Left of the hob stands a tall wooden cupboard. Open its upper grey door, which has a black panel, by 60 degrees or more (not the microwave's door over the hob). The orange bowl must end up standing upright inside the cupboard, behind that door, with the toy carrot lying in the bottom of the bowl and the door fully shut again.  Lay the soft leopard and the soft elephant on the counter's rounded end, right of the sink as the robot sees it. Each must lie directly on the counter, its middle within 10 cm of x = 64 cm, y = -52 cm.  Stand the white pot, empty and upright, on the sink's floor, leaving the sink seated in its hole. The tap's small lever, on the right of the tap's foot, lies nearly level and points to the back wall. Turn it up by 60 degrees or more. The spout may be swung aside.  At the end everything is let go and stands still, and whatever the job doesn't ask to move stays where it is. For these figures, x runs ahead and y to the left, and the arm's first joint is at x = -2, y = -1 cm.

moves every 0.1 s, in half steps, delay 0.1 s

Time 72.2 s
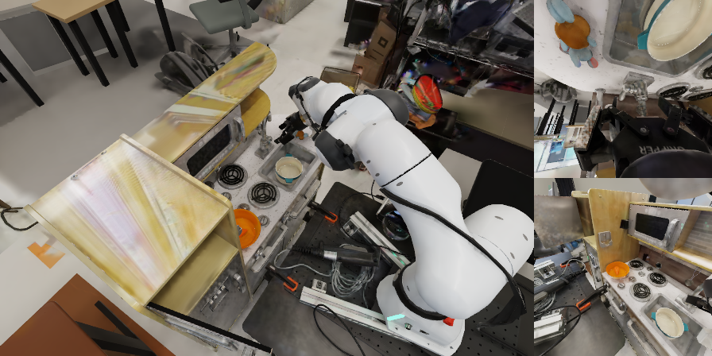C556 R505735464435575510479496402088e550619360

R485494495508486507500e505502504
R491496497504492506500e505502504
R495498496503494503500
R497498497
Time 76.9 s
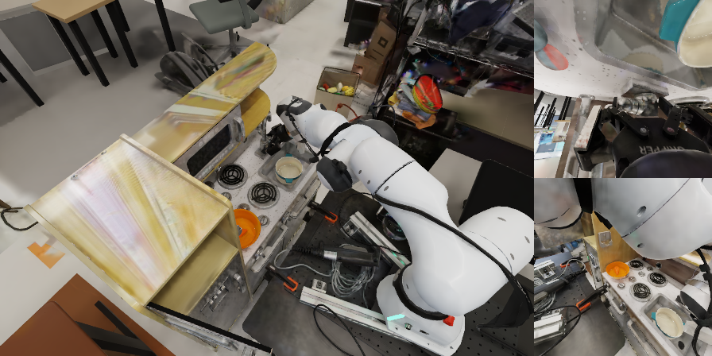C556 R490753465431572511486501401088e554643360

R501500492503490499500
R503498491509482499500
R505496491513476498500
R504494493515472499500
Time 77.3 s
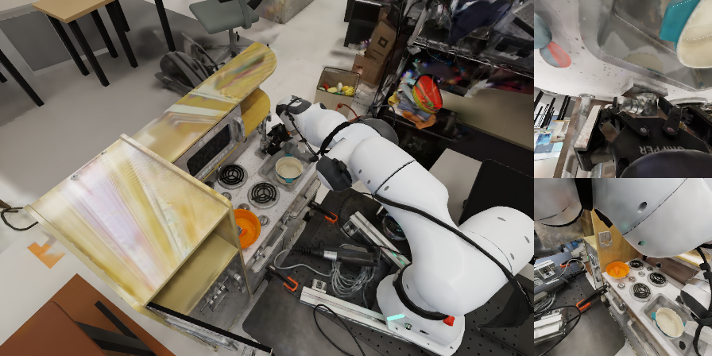C556 R491752464432573510488503401088e554642360

R504492493516472501500
R504490495516472503500
R504488495517472506500
R503486497516470508500
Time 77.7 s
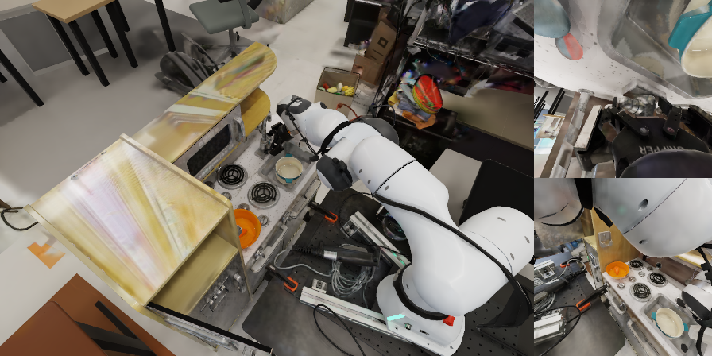C556 R492752465433574510498511401088e554641360

R503484497516470508500
R503482497518472510500
R503478497517472512500
R506476496518474515500
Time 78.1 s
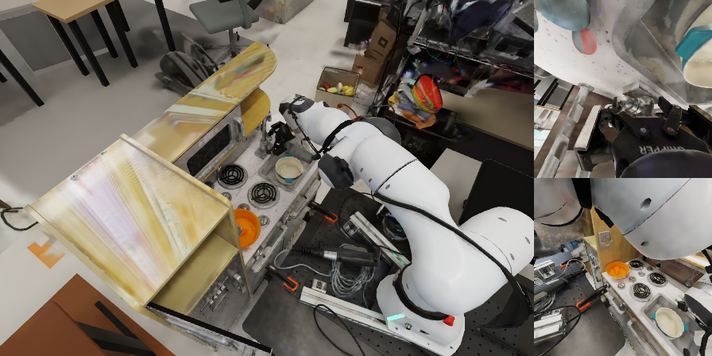C556 R494752465432573508508519402088e555641361

R506470494516478516500
R506466494515480518500
R509466492513484517500e522462516
R510466491513486517500e520460515
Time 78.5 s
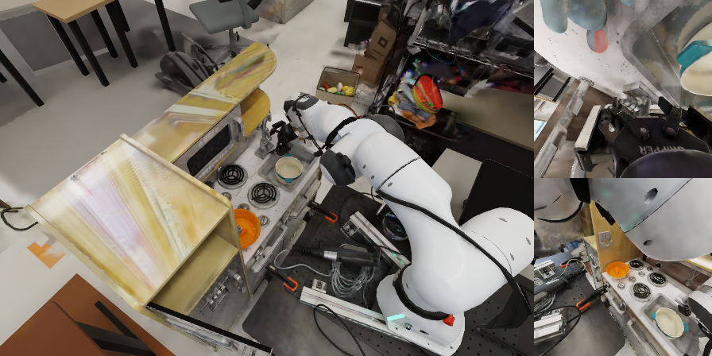C556 R496751464430571507516526405088e557639362

R510464491511488516500
R510464491511488512500
R504468493508490509500
R501470496506492508500
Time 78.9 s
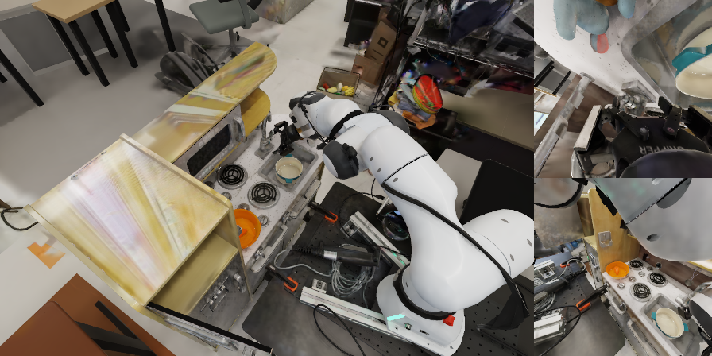C556 R498749463427568508518530406088e558635364

R498472506506494508500
R501478517504496508500
R509484524504496506500
R513488530503498503500
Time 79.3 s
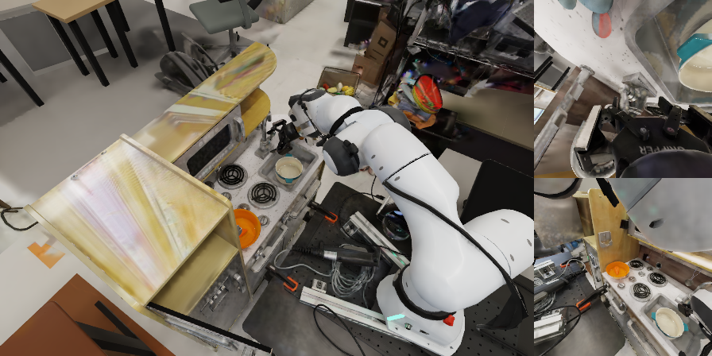C556 R496746462425566507520532407088e558633364

R515490530
R518492529
R530488525497508503500
R540484520491518501500
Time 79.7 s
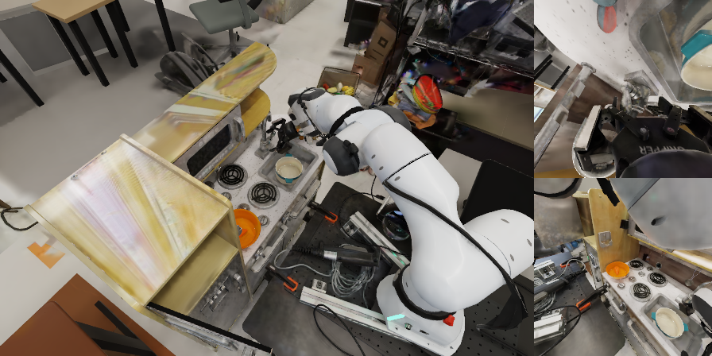C556 R495745463425566507520532407088e558632364

R559472512483532501500
R574462506477546499500
R577456503475550498500
R572456499476548496500
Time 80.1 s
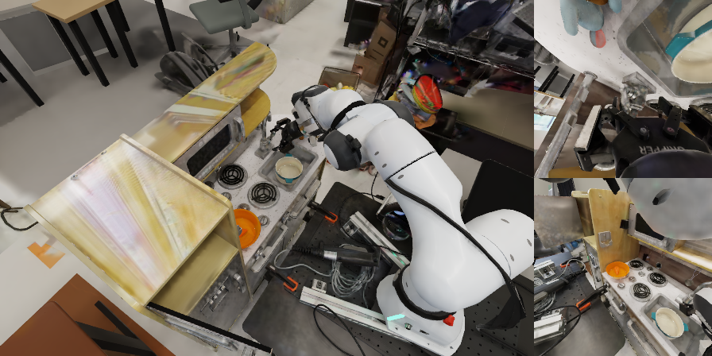C556 R500743462426567510508523403088e558626364

R559462499482540496500
R550470502486532497500
R541480510494524498500
R535488516498518499500
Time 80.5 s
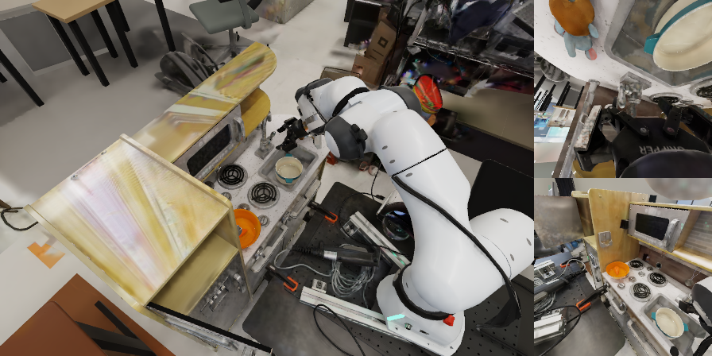C556 R505738460429569514493512401088e556616362

R530492523503514499500
R529494527503510499500
R526494530504510499500
R525494532504510499500
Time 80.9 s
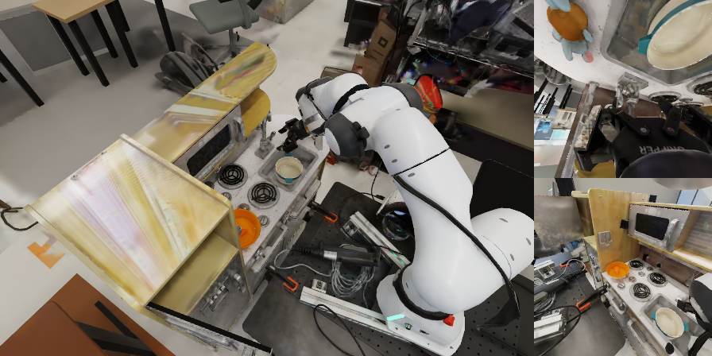C556 R506738458430570515490511401088e556613362

R522494529504508501500
R518496521
R510498514
R503500509
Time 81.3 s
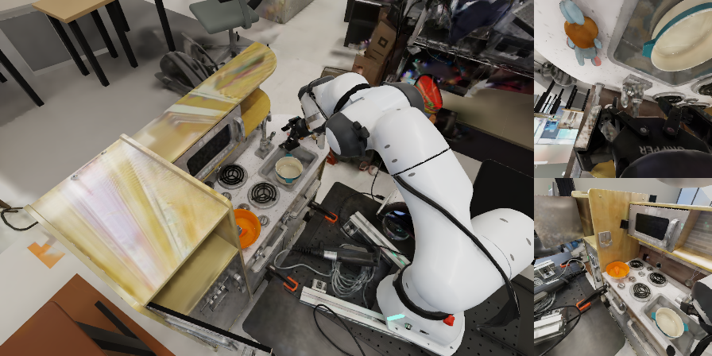C556 R509737461431570518486512402088e557613362

R496500505
R494500504
R492500504
R495502503
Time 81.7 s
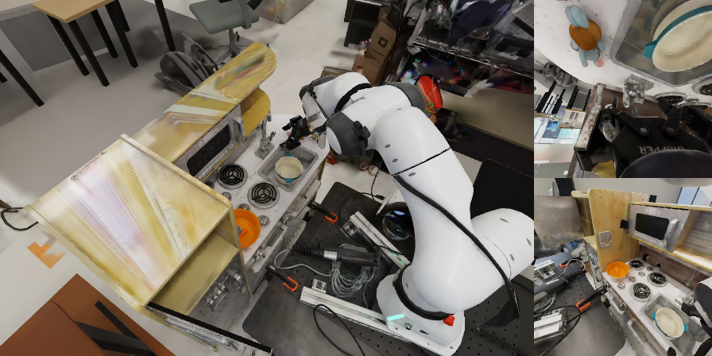C556 R510737462431570519486512402088e557613362

R496504501
R496506499
R496506499
R498506499
R498506499
R498504499
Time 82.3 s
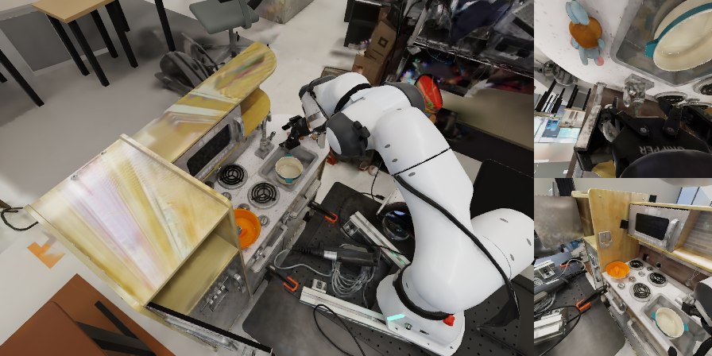C556 R509737462431570519486513402088e557613362

hold
hold
hold
hold
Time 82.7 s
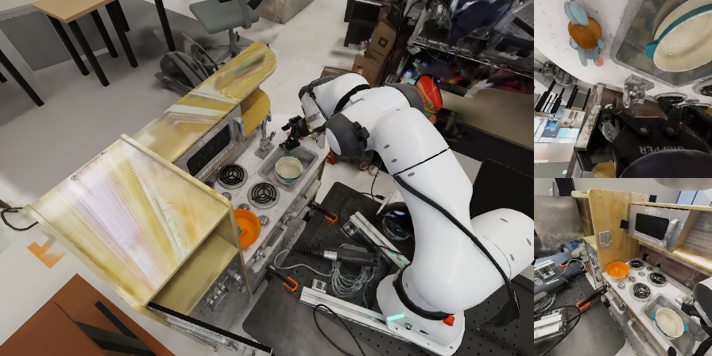C556 R509737462431570519486513402088e557614362

hold
R508494488487502500500
R517488476477506499500
R533478452457512496500
R546468431441516493500
R542458400436520485460
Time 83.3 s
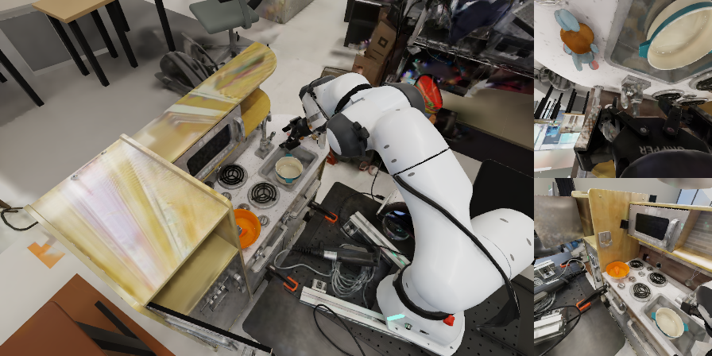C556 R510737459431571513484502401088e557613362

R535452379436520476460
R513448348444520464460
R496448324450520454460
R485446307455518447462
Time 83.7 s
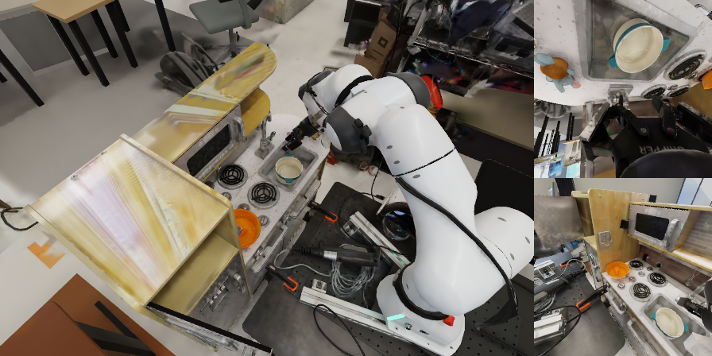C556 R513733443440580494474473407057e552603356

R485446301458520444471
R484452303462522443480
R486458305465522446489
R479470318471524454500
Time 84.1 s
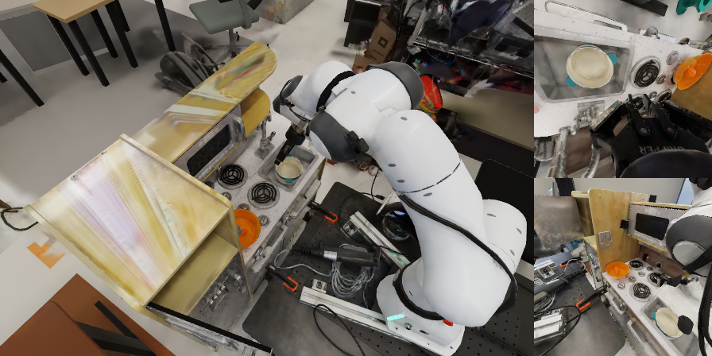C556 R506728419459589479462463415029e542592344

R473480330477524463500
R461494346482524471500
R453504358487524477500
R454508379491522482500
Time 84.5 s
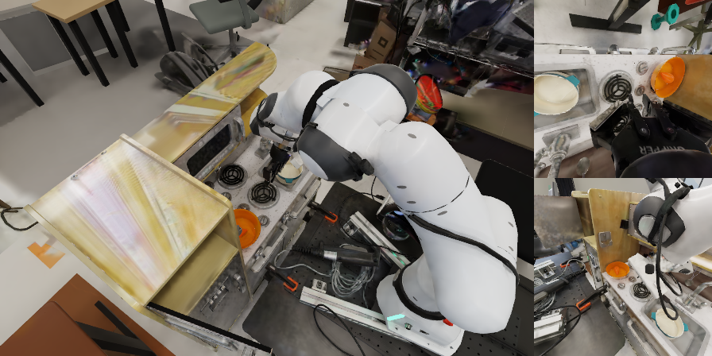C556 R497728393472591469449459425028e535585331

R455508396496520488500
R469502424498518493500
R482496447500516494500
R497488472499514496500
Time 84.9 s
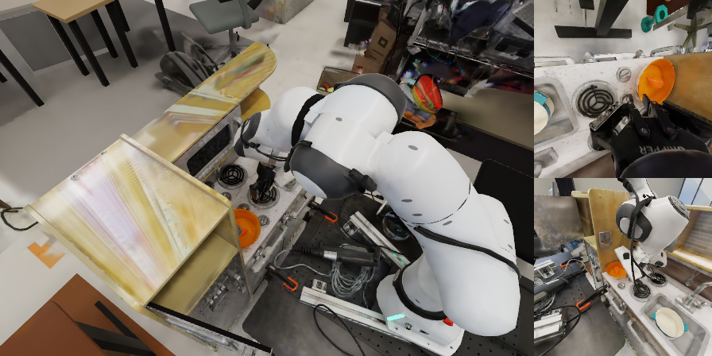C556 R488732378475591467443458429028e530585324

R506484487501512496500
R510482495503510497500
R511482498503510497500
R511482498503508497500
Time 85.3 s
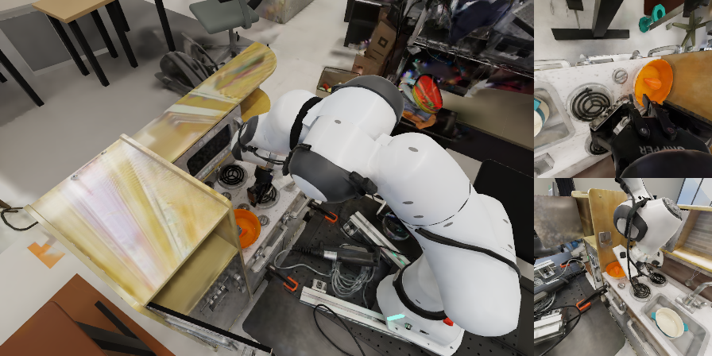C556 R486732376475591466441458431028e530585322

R511482498503508497500
R510484495503506499500
R506488494
R503494492
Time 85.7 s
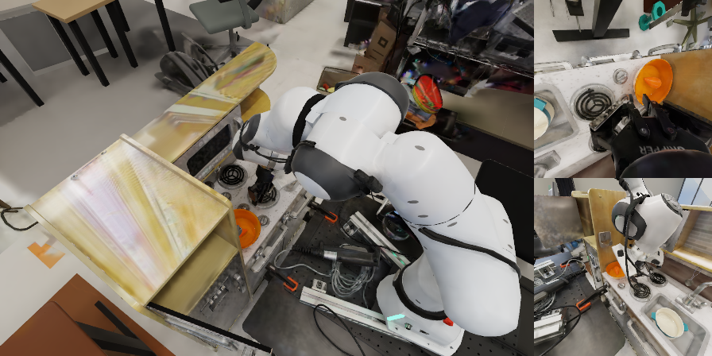C556 R488730376474591468439459432028e531583322

R501498496
hold
R501504503
R501504503
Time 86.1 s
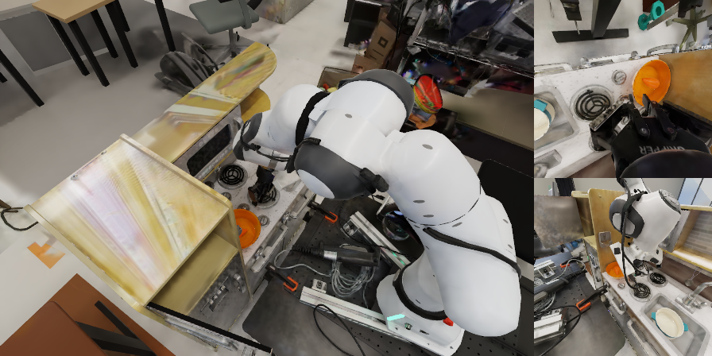C556 R488729375474591468438459433028e532581321

R501504503
R501504503
R501504503
R499504504
R499504504
R499504504
R499504504
R499504504
R499504504
R499504504
R499504504
R497502503
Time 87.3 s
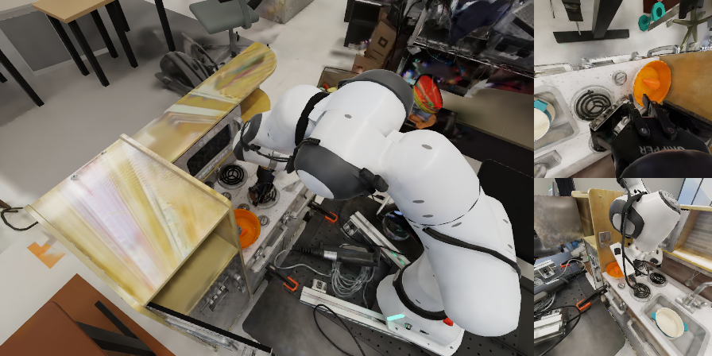C556 R488730375475591468439459432028e532581321

R497500503
hold
hold
hold
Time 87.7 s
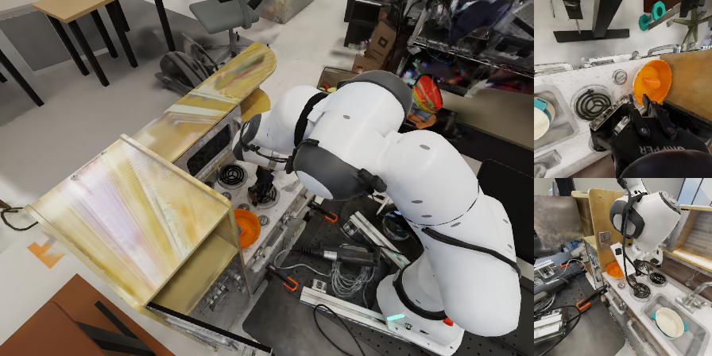C556 R488730375475591468439460432028e531582321

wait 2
R497522491502500501500
R489542482504500501500
R481564475505500504500
R475578468507500504500
R475580473506498506500
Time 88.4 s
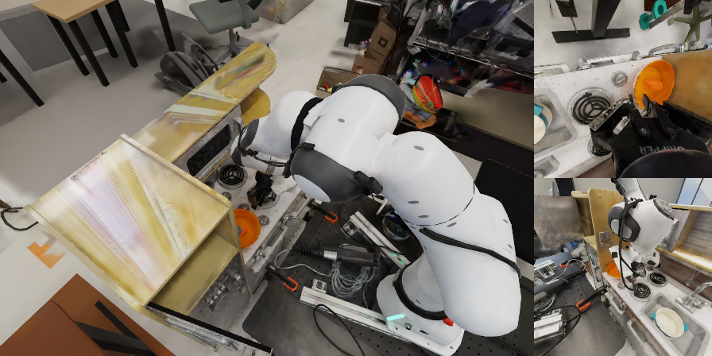C556 R487735373475592469438460433028e530584321

R477574480504498506500
R479560489504498506500
R481548494503498505500
R484530499503498505472
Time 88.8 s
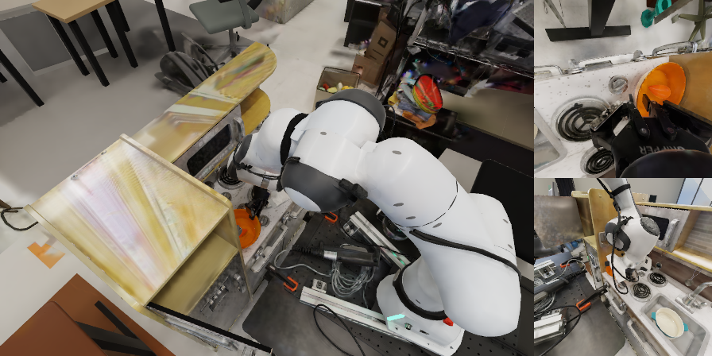C556 R484745368475592470438461432028e526591322

R489516502503498505472
R490506505503498505476
R492502504502500507485
R492500504502500507494
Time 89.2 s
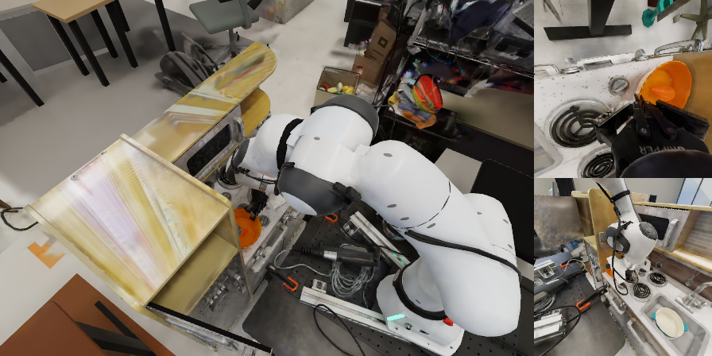C556 R483748368475592470438461432006e524594322

R496502501503500505500
hold
hold
hold
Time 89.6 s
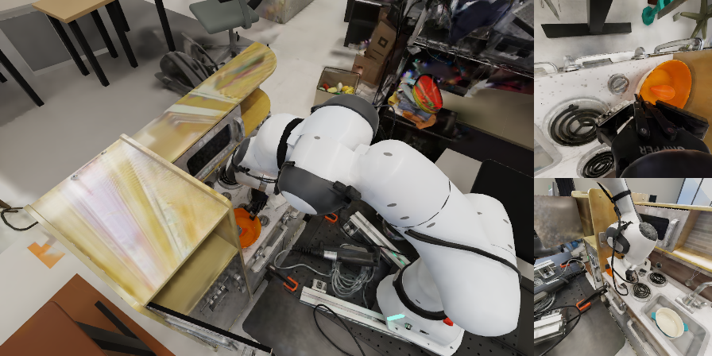C556 R483748369474592471439461431005e525594322

hold
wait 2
R503484503
R506468506
R518450515
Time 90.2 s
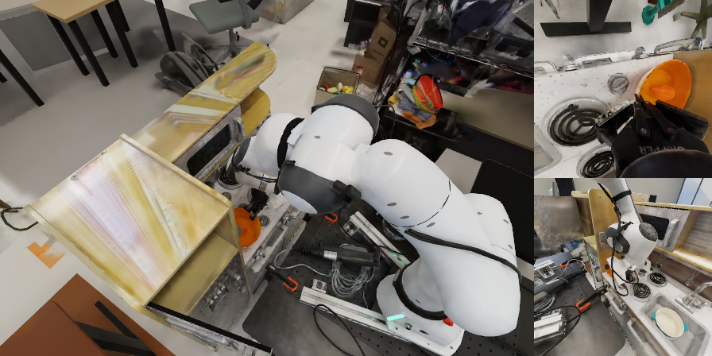C556 R483748369473592471439461431005e525593323

R530434518
R546424520499500496496
R556420517
R549430504496500494496
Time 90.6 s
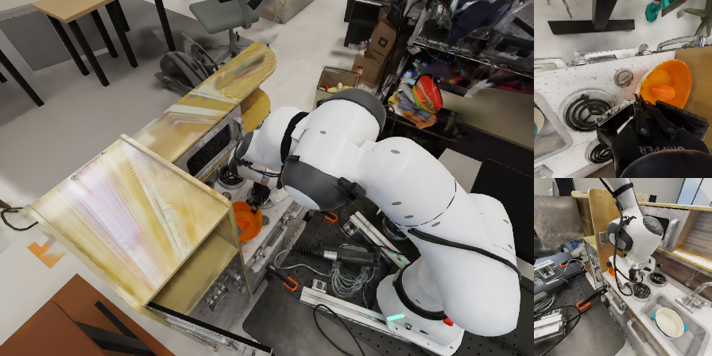C556 R485743375473593474439463430005e526591323

R542440493493500496496
R530456481491500497496
R519466475491500497496
R513474473491500497496
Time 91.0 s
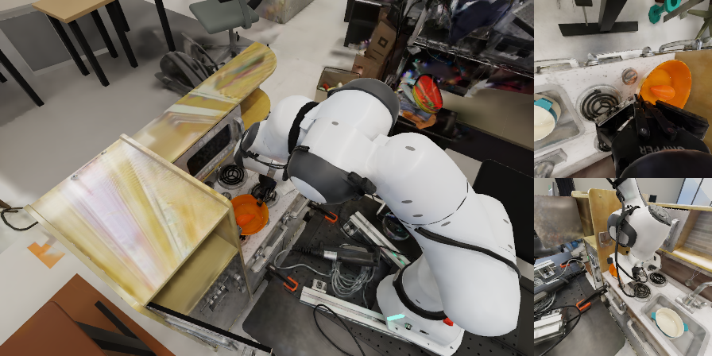C556 R490737378474594476439465429005e529586322

R511476474491500497496
R511476474491500497496
R510476476491500497496
R509478480492502497496
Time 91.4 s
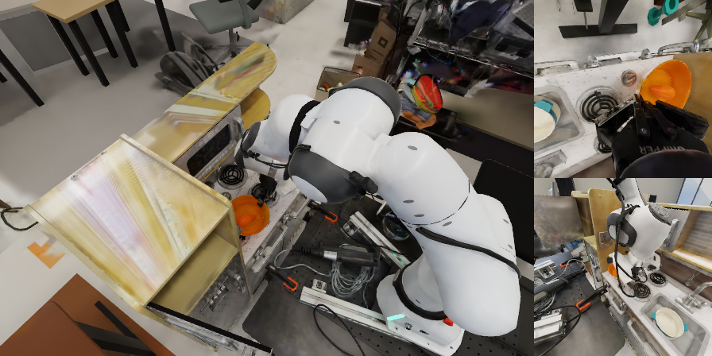C556 R491737377475593474439464430005e530585322

R504482487
R503490492
R501498496
hold
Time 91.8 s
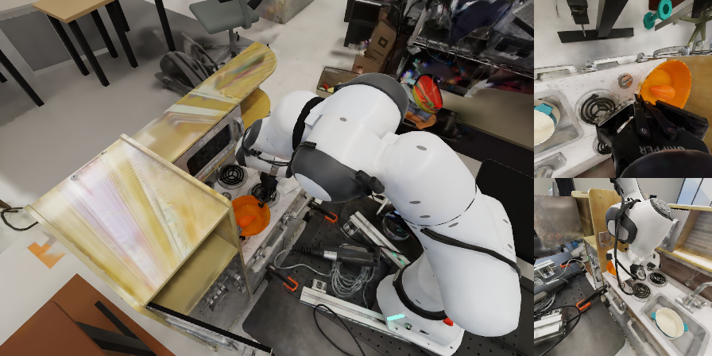C556 R491734374475593472438463431005e531583321

R501506503
R501504504
R499504504
R499504504
R499504504
R499504504
R499504504
R499504504
R499504504
R499504504
R499504504
R499504504
R499504504
R497502503
R497502503
